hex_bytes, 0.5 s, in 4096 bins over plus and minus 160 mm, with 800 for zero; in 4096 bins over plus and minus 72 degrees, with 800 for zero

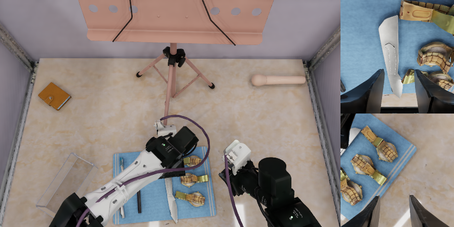R 157 764 139, -54 59 60, 74 0 67, 38. L -4 861 149, 2 99 15, 99 -4 12, 38. Camera 929, 0 92 38, 100 1 0

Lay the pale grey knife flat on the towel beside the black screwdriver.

80080080080080080096080A8078027F580B801966
